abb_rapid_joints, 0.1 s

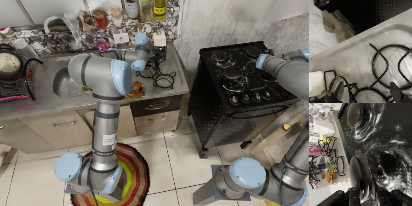R joints -110 -122 -94 -58 139 -5, 619 -509 303, 22 72 -65, -20 -62 -76, 25. L joints -101 -131 -84 -33 74 85, 731 -2 243, 29 -34 -89, -93 11 -35, 88. Camera -176 -10 1159, 54 3 -84, 4 -100 -2
T_ROB_R: MoveAbsJ [-109.9,-121.7,-93.7,-57.9,139.1,-4.6], vmax, fine, tool0;
T_ROB_R: g_MoveTo 25.5;
T_ROB_L: MoveAbsJ [-101.3,-131.3,-84.1,-33.0,73.8,85.2], vmax, fine, tool0;
T_ROB_L: g_MoveTo 87.6;

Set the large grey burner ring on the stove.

T_ROB_R: MoveAbsJ [-110.9,-120.8,-95.3,-57.1,139.1,-4.5], vmax, fine, tool0;
T_ROB_R: g_MoveTo 0.0;
